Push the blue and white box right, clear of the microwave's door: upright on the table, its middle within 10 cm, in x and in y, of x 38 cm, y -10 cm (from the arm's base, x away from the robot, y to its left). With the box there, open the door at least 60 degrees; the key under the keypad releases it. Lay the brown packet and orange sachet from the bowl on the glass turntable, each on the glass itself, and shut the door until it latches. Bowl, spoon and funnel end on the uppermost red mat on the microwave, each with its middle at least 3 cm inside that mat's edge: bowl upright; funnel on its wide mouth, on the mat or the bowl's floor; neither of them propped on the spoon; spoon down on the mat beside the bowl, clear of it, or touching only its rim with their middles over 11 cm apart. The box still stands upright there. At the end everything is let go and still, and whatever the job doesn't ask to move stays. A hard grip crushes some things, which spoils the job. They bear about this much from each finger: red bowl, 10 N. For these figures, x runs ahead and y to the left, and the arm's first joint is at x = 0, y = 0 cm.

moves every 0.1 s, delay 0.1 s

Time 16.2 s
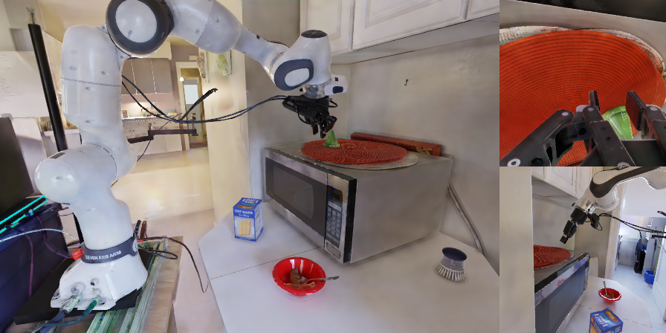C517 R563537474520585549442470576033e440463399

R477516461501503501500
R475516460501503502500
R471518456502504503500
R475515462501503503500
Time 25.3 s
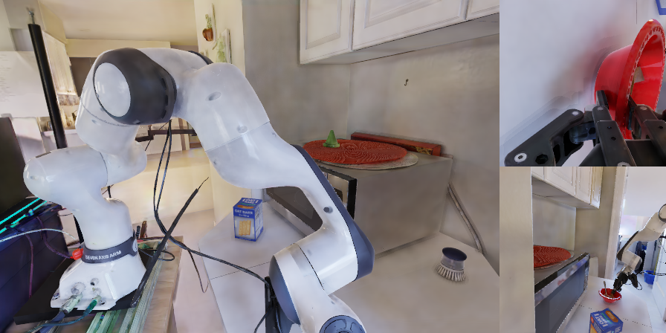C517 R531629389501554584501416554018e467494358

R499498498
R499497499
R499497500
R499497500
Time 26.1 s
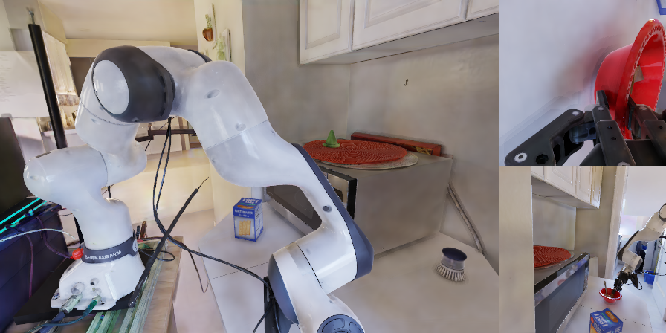C517 R531629389502555584501416555018e466493358

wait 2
R500496504
R501492508
R500476511
R501461513
R499444512
R496431510
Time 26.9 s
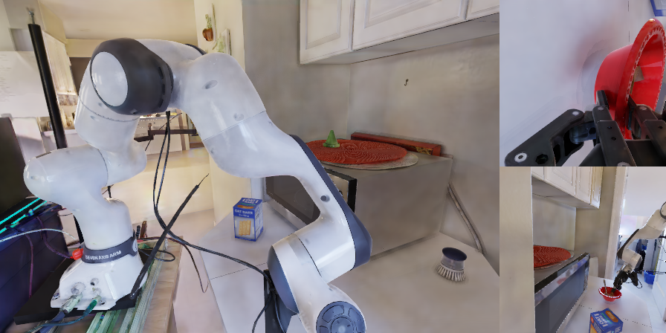C517 R531624391501555583499417555018e464489360

R492423507
R488419504501502502500
R489441503501502503500
R490464501501501503500
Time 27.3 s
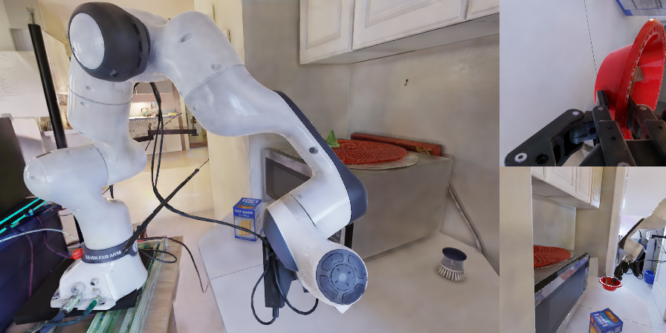C517 R531604393502555583498417555018e456478366

R491484500501501503500
R493497499502501503500
R495501499502501503500
R497500498502501503500
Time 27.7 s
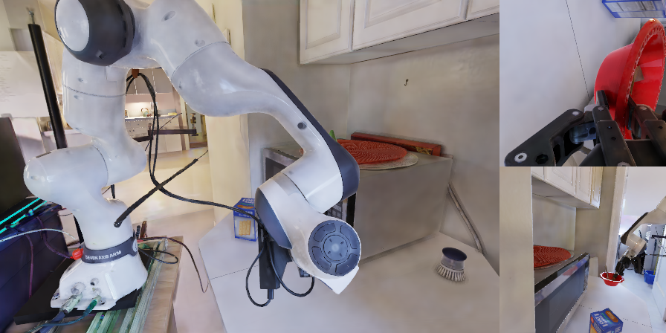C517 R529597394502556583499417556018e451473369

R500499497502501502500
R501498498
R502499498
R503500500
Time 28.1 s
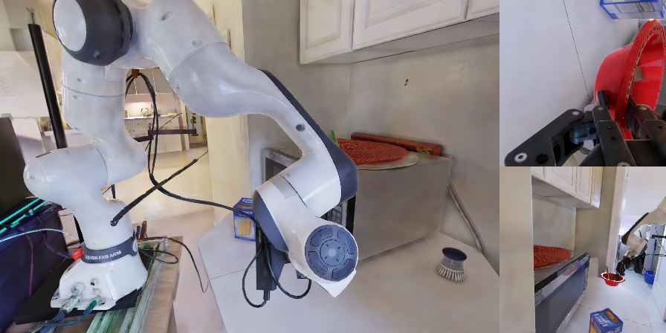C517 R528597393502555584501416555018e450473368

R503500501
R503501501
R503501500
R502502499
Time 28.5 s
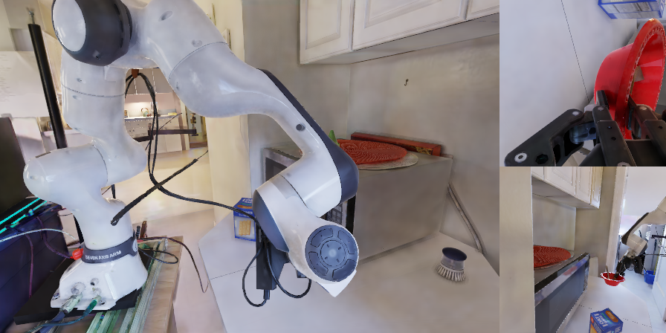C517 R528597393502554584501416554018e450473368

R501502498
R500501498
hold
hold
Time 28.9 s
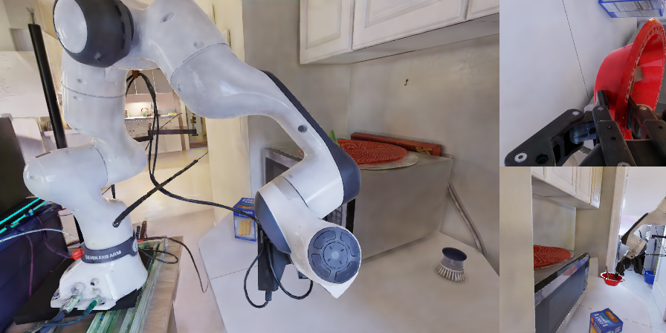C517 R529597393502554584501416554018e451473367

hold
hold
hold
R501482515499502500500
R503463528499504501500
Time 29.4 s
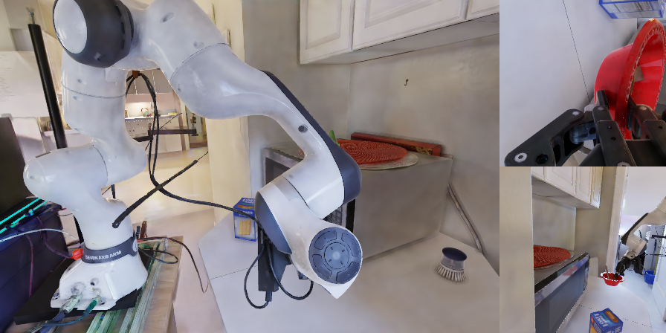C517 R529597393502554584501416554018e451473368

R505446541498506500500
R504434548498508500500
R500429551497509499500
R496430551497510499500
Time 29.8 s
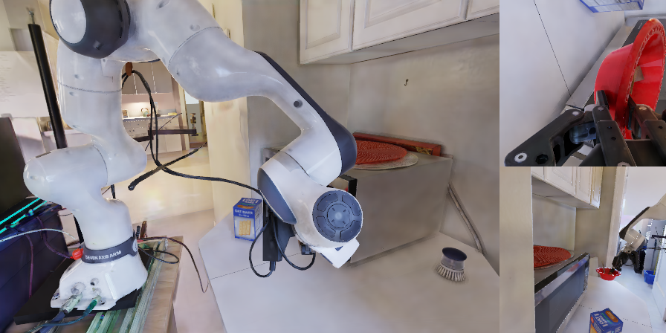C517 R532585403503554584503416554018e445468373

R495433551496511499500
R496437549496511499500
R500441550496512499500
R504444550496513499500
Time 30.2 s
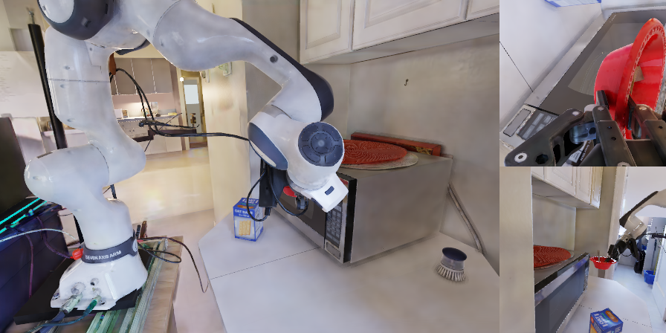C517 R534564418507555583507417555018e432460385

R509449552496514499500
R513452553497514499500
R515462549497513498500
R517470543498511498500
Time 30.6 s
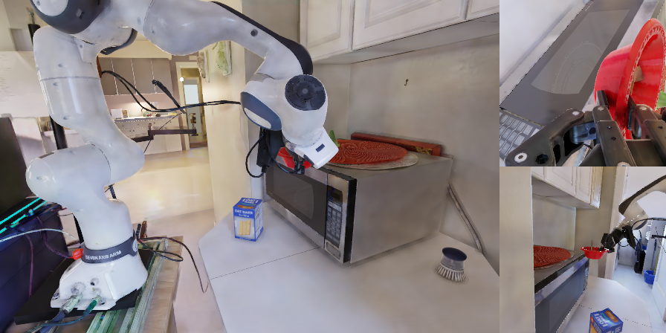C517 R537548434514558580512418557018e421457393

R520475538499510498500
R517483525500508499500
R522487525500508499500
R527489528501508498500
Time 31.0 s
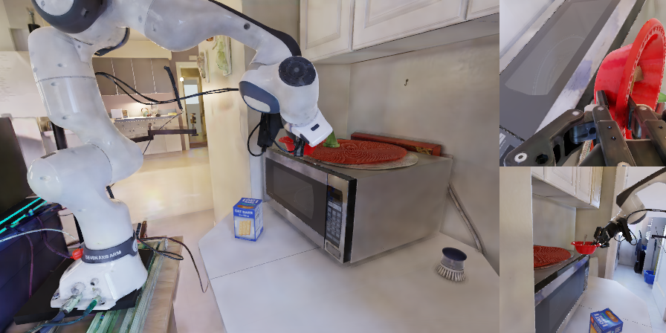C517 R540541446518560578515420558018e418456397

R532489535501509498500
R527493530501507499500
R530496531501507499500
R534498531501507499500
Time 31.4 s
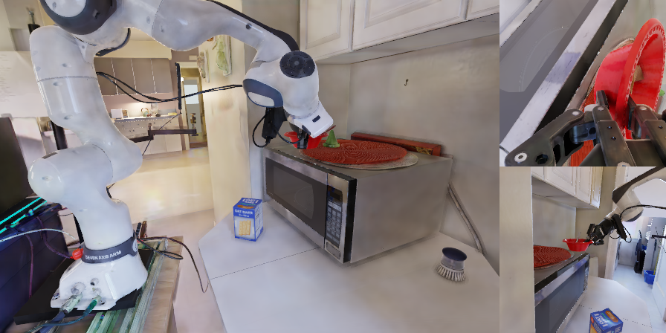C517 R546538454522561576517420558018e420457397

R539499534501508499500
R532500528501506499500
R533502529501506500500
R535504530500507500500
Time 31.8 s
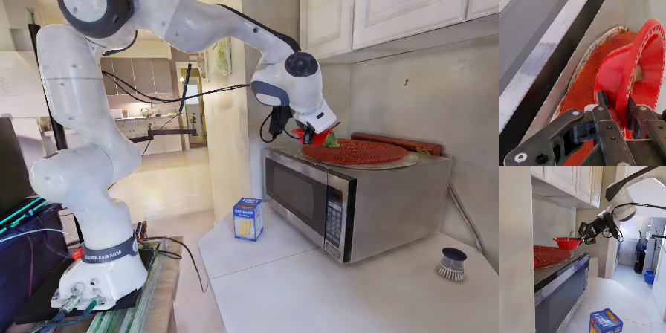C517 R553537463526560576520420557018e426458397

R537505532499507500500
R531506527499506499500
R527513522499505499500
R523518515499504499500
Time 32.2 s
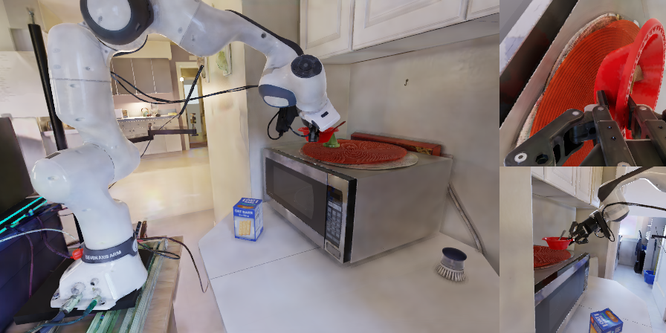C517 R560537472528560575522420556018e434460397

R521521511499503499500
R517518508
R514517506
R512515504
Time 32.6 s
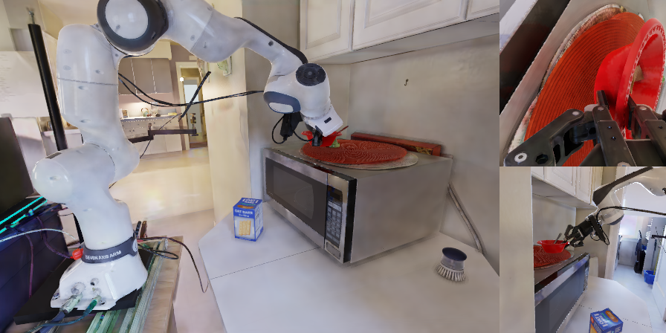C517 R564542475529560574524420556018e439462397

R510515503499502498500
R509514502499502498500
R508514502498502497500
R508514502498501497500
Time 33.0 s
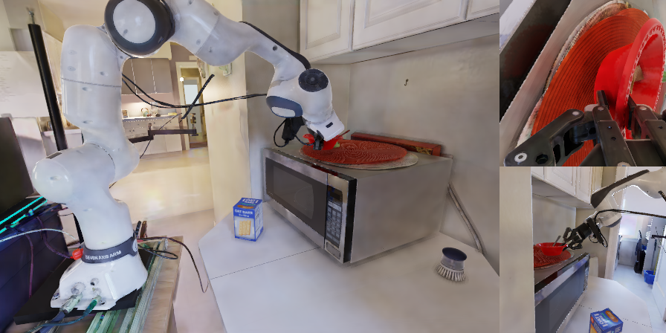C517 R566545476529560574525420555018e442464396

R508514502498501497500
R507512502499501497500
R507509502499501497500
R506506501499501497500
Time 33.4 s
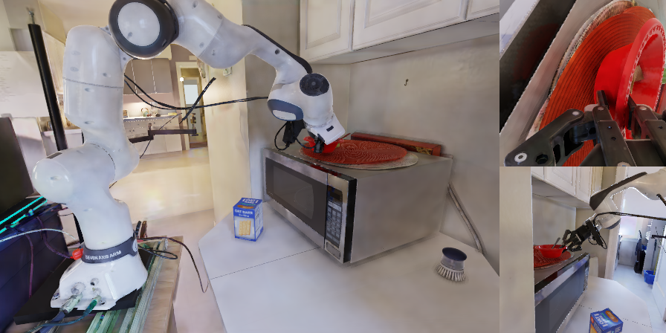C517 R566548476528561574525420555018e444464396

R506504501499502496500
R505504501498502496500
R504504501498502497516
R503504502499501498516
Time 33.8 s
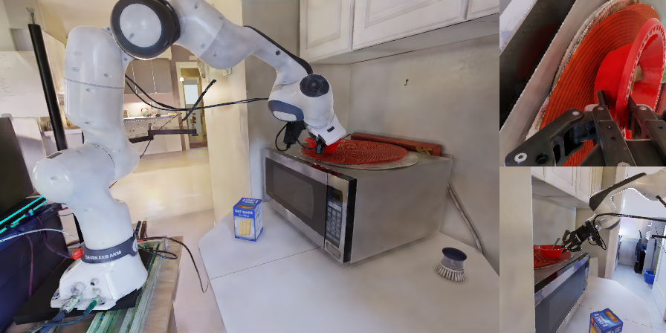C517 R567548476529561574524421556019e445465396

R501503501500501499513
R501502499
R501502498
R500501498
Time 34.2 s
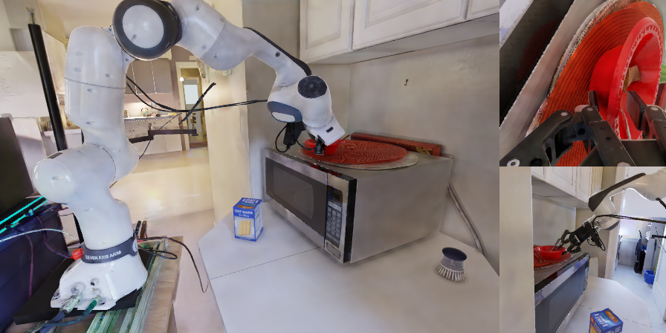C517 R568549477531561573524420556034e445465397

hold
hold
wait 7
R490485482
R481471465
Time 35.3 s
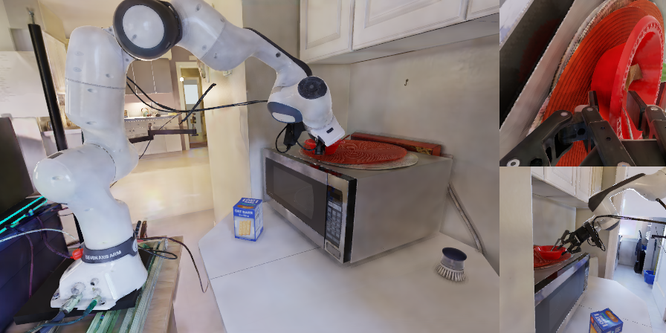C517 R568549476531560573524420556034e444465397

R468470466495502504537
R455474471490504507537
R445488488484507512534
R439501502480509516524
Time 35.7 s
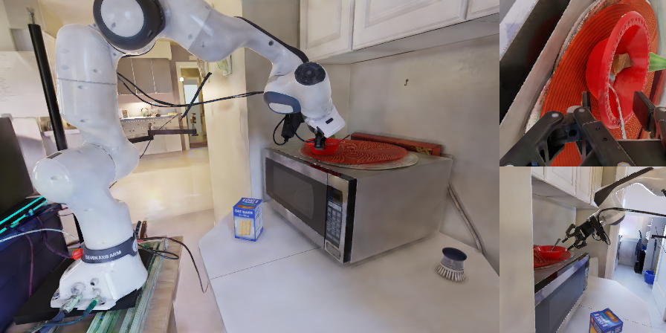C517 R564542469532563571527422557051e437461397

R438509510478510518515
R441513513477512518506
R445515511476513517500
R447516510476513517500
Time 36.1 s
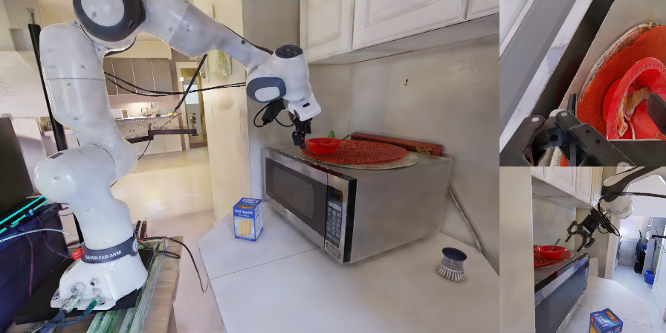C517 R549542474526580554543440568070e425458400

R448518508477513517500
R450518507477513517500
R453520506477513516500
R456519506476513516500
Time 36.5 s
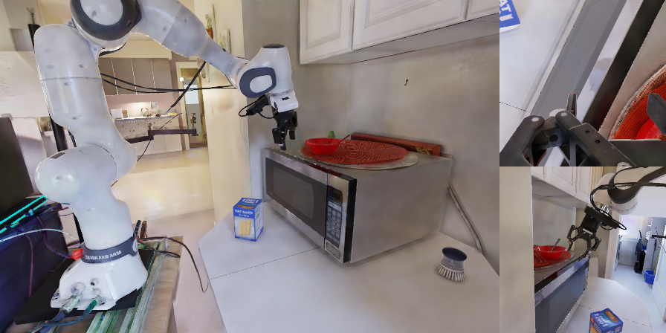C517 R534547479516593533558464573071e421457403

R459520507477513513500
R463522509478513510500
R474520508483510507500
R476523507483509503500
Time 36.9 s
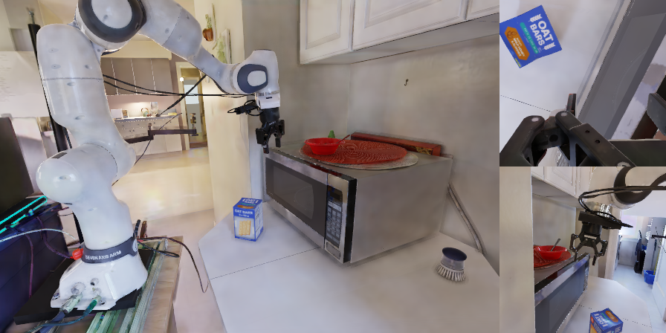C517 R520553483507599512569487571071e422458404

R476526506483508500500
R473528507481507497500
R471531508481507496500
R470534507481507495500
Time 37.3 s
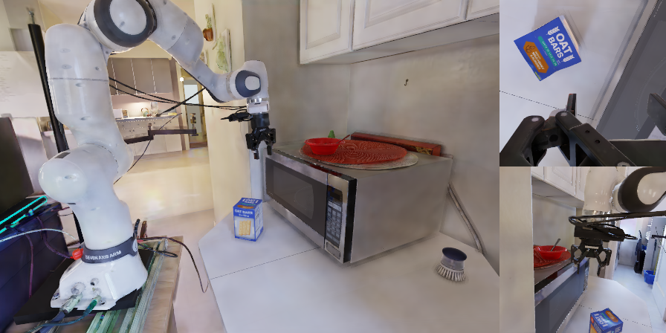C517 R511561486507600496573497568071e426459406

R471536505481507494500
R481527502485506495500
R482528501486506495500
R482529501485506495500
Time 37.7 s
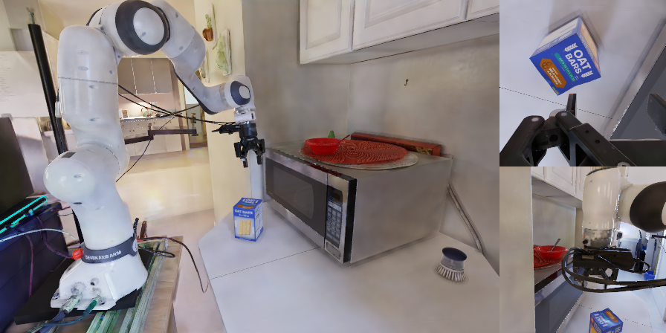C517 R501570489511597480576505564071e431461410

R480532502483506494500
R484526504486505495500
R485527507486505494500
R486527507485506494500
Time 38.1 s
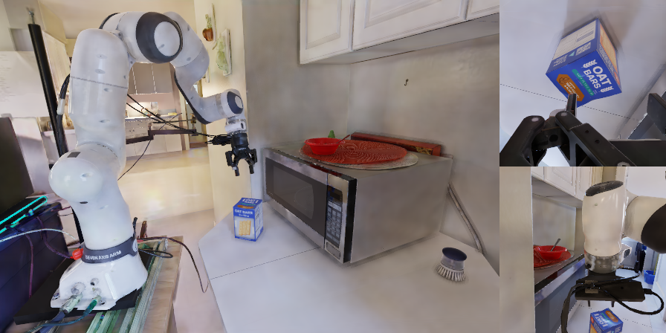C517 R492580490513593467579510560071e436464415

R485529508484506493500
R488525508487505494500
R491524509488505494500
R495519507489505494500
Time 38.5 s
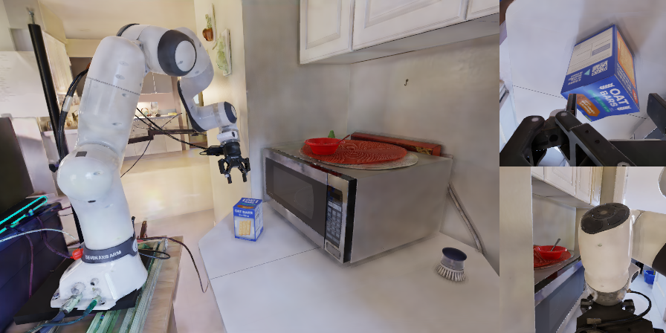C517 R484588491515588454582515556071e442470422

R498516506490504494500
R500513506491504495500
R501510506493503495500
R503507505494503495500
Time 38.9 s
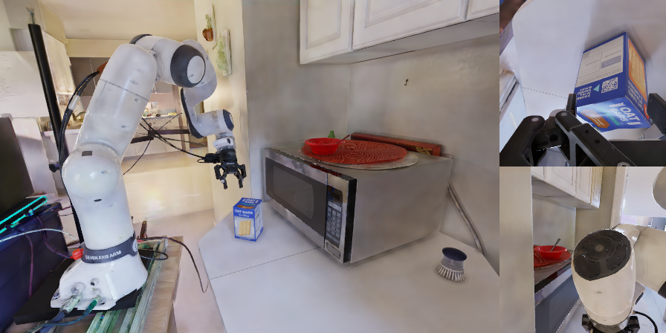C517 R480594492515583447584518552071e446475429

R504505504494502495500
R505503504495502495500
R505503504495502495500
R505503504495502495500
